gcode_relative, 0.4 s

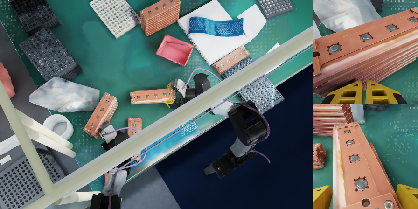R 397 -202 93, 60 71 -37, 73 -67 -9, 68. L 407 118 89, 90 7 -43, 6 -100 -2, 0. Camera 58 72 1349, 25 -16 -96, -53 -85 0

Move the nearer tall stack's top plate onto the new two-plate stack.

T1 G91 G1 X-2.5 Y-8.0 Z-23.1 A-0.1 B-0.1 C-1.4 S42.1
T2 G91 G1 X0.1 Y0.0 Z-0.5
